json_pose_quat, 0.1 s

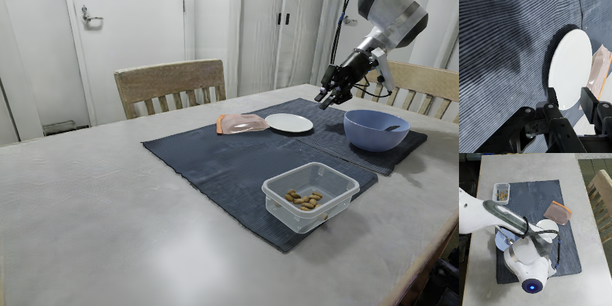R 629 -229 70, 18 71 -68, 19 65 73, 32. Camera 186 514 314, 67 -59 -46, -64 -77 5
{"arm": {"position": [0.629, -0.229, 0.070], "rotation": [0.043, 0.125, 0.908, 0.399], "gripper": 0.032}}

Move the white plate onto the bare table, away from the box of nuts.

{"arm": {"position": [0.636, -0.229, 0.072], "rotation": [0.052, 0.121, 0.898, 0.421], "gripper": 0.031}}
